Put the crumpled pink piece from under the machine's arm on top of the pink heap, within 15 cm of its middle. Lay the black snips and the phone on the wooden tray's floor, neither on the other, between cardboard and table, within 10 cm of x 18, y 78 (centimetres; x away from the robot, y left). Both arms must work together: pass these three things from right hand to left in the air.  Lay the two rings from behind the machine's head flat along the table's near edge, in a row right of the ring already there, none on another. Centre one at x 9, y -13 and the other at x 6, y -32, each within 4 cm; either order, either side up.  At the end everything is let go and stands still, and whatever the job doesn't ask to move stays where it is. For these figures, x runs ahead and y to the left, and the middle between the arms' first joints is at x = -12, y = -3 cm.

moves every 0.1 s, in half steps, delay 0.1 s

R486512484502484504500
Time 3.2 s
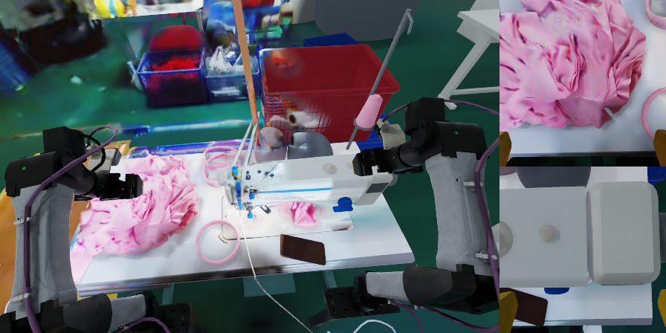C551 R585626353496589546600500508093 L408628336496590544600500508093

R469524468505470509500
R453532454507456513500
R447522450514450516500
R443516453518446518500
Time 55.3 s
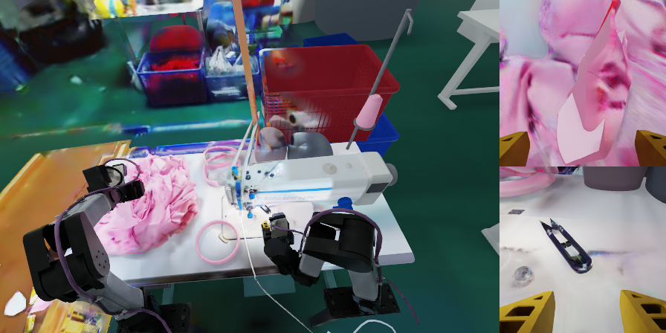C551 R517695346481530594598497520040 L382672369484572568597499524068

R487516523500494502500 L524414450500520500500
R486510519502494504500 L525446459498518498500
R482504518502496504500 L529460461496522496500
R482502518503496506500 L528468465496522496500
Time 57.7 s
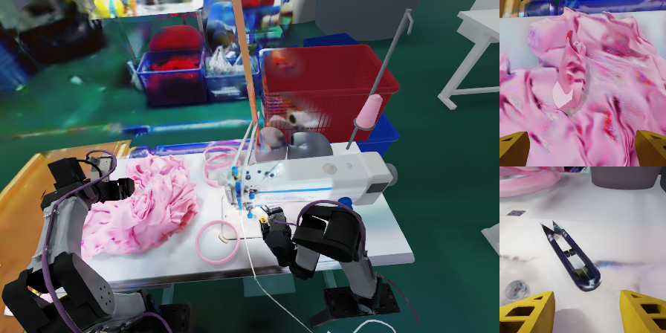C551 R514697351478529593597500523040 L389654358498571570600498504068

R502510498 L498506498
R502510498 L500506500
R502510498 L500506500
R502510498 L500506500
R502510498 L500506500
R502510498 L500506500
R502510498 L500506500
R502510498 L500506500
R502510498 L500506500
R502510498 L500506500
R502510498 L500504500
R502510498
R502510498
R500510504494500497494
R497510510492500495494
R494510513491500495500
R494510513490500497500
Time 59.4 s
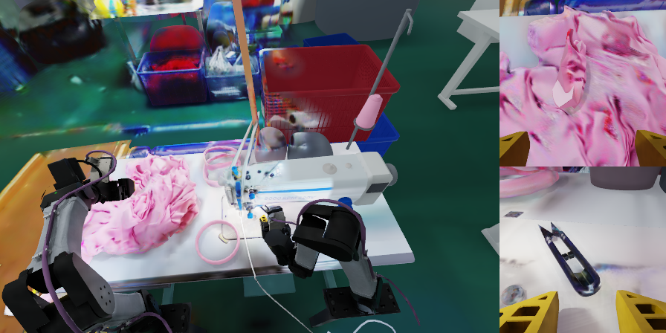C551 R514697353479529593597499522035 L389654358498571570600498504068

R497510508490498497500
R494508513490498497500
R494508519488498497500
R491508523488498497500
R489508529488498497500
R489508529488498497500
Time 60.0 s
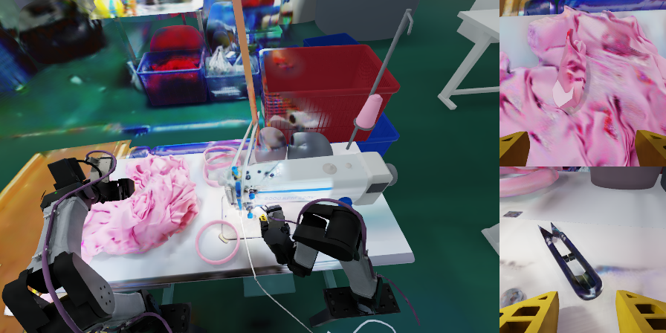C551 R514697353479530593597499522035 L388654358499572570600498504068

R489508529488498497500
R489508529488498497500
R489508529488496499500
R489508529488496499500
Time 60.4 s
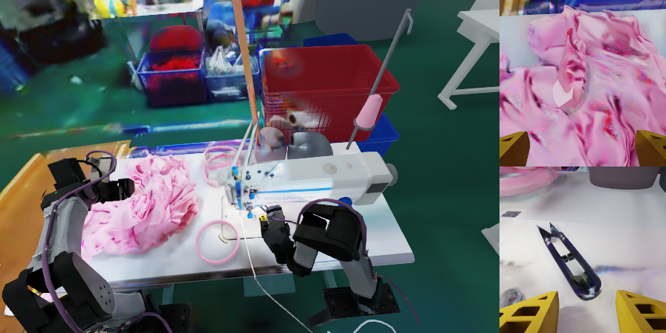C551 R514697353480530593598499522035 L388654358499572570600498504068

R487508529488496499500
R487508529488496499500
R487508529488496499500
R494504503492498499483
R498500478496498500484
R505490454496502502489
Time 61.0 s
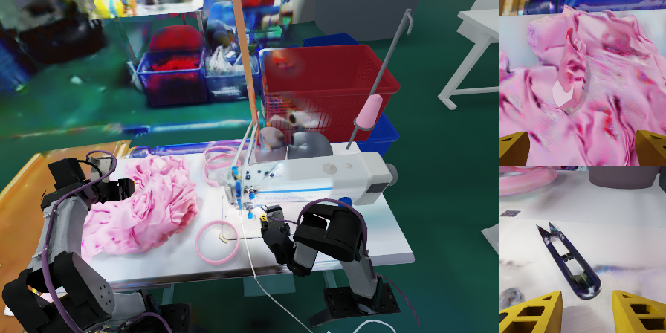C551 R514697353480530593598498521020 L388654358499572570600498504068

R500500500500500500500
R500500500
R503498508
hold
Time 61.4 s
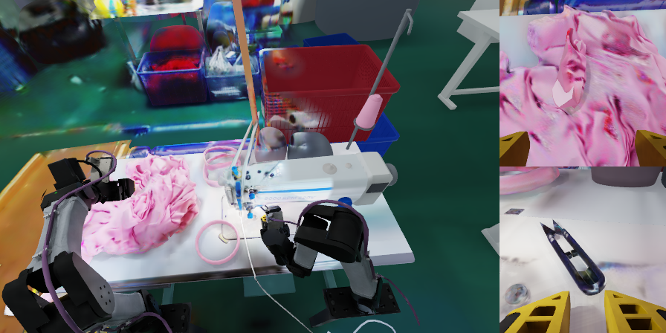C551 R513697353479531593598499522019 L388654358499572570600498504068

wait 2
R503494490
R504490480
R508484461498504498500
R519478442496508498500
R524470426488516501500
R534466427481526506500
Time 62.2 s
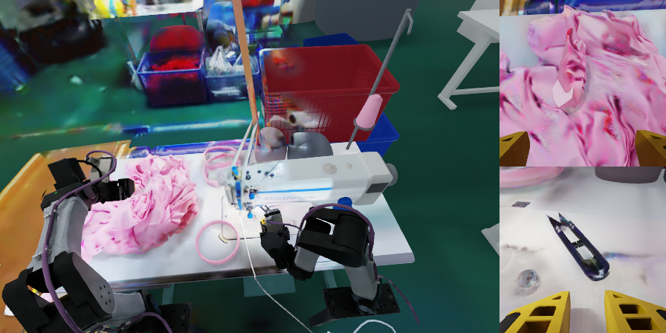C551 R512696346478535591597498524019 L388654358499572570600498504068

R540470444477536511500
R541480458472542513500
R540488468470542513500
R542490470470540515500
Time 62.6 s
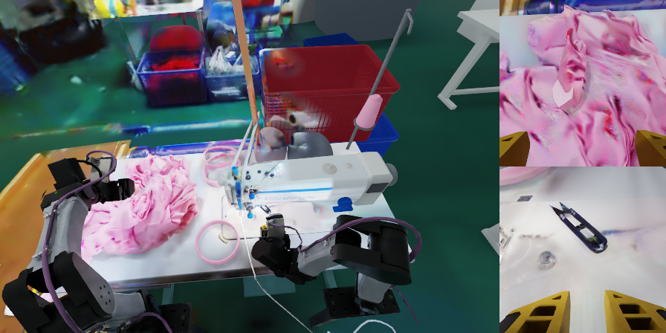C551 R513693339487547587599508510019 L388654358499572570600498504068

R540488468470538517500
R532486467469536523500
R524484464469532527500
R520480466471530529500
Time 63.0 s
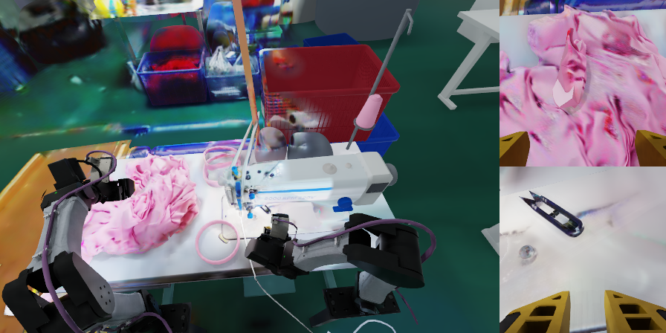C551 R517694336497560580598517491019 L388654358498572570600498504068

R517480470472530533500
R513480473472530533500
R511482477474530537500
R508480483474528537500
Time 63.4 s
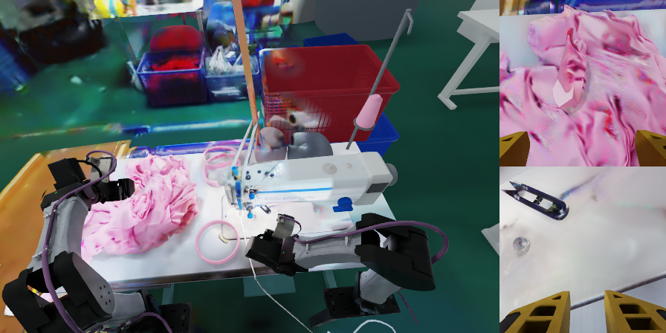C551 R517694332497571571593529475019 L388654358498572570600498504068

R509482491477528540500
R505482494479528542500
R502486498481526544500
R502492498481524546500
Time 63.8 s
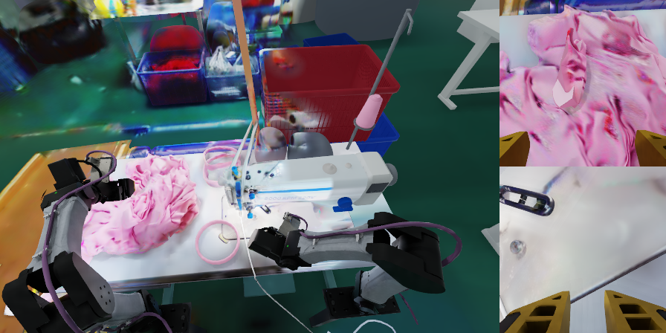C551 R518694331492578562582540460019 L388654358498572570600498504068

R504496500483524546500
R498496502486522549500
R492494503492520553500
R487490505496520556500
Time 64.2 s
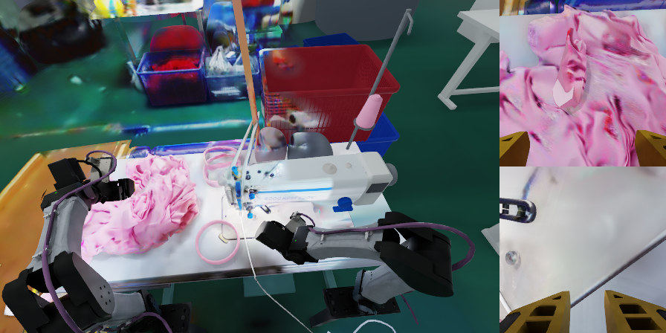C551 R519697332484582556569550447019 L388654358498572570600498504068

R482488514499518558500
R477486524501518561500
R474482535504514553500
R475482540505510543500
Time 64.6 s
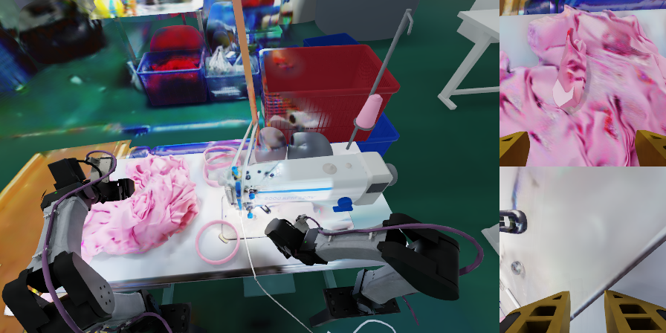C551 R518698335470577556549563440019 L388654358498572570600498504068

R477486542505506531500
R481492542505504523500
R484494538504502515500
R484492534505500511500
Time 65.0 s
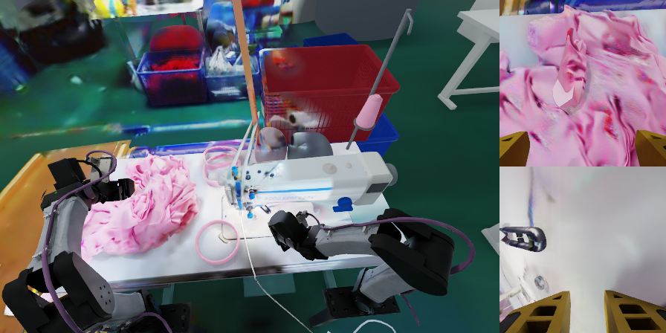C551 R517699341465574558541567438019 L388654358498572570600498504068

R487492529505498507500
R490492519504498504500
R492494515
R492494515
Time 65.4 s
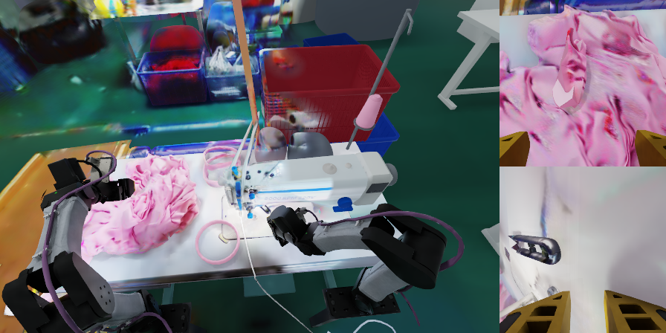C551 R516699344463573558539569439018 L388654358498572570600498504068

R494496519
R494496519
R494498517
R497498512
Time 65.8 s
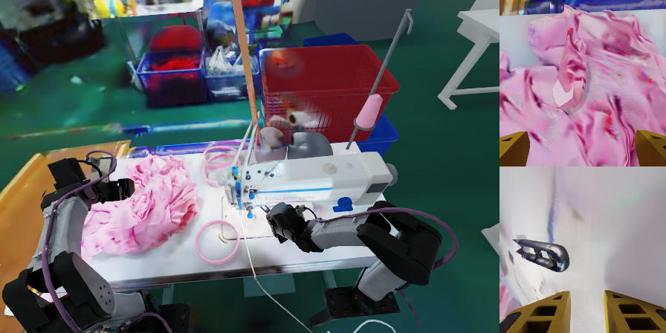C551 R515699347463572559538569439018 L388654358498572570600498504068

R497498506
hold
hold
hold
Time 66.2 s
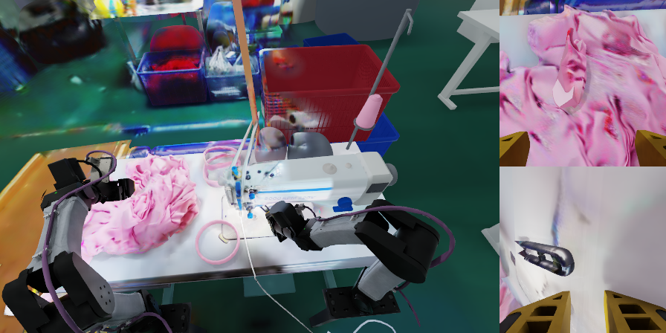C551 R514699348463571559538570439018 L388654358498572570600498504068

R501496508506510501500
R502494514510522499500
R502496514510524499500
R506494519510526497500
R506494519508524497500
R506496519508522497500
